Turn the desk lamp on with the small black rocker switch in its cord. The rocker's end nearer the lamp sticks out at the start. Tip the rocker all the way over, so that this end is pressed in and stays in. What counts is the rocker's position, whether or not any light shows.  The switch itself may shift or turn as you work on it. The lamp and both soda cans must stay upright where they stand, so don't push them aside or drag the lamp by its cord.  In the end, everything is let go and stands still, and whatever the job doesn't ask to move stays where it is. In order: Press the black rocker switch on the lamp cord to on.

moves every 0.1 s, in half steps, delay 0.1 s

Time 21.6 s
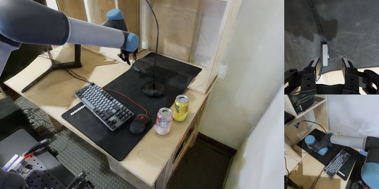C541 R485635483523596517425528441037

done
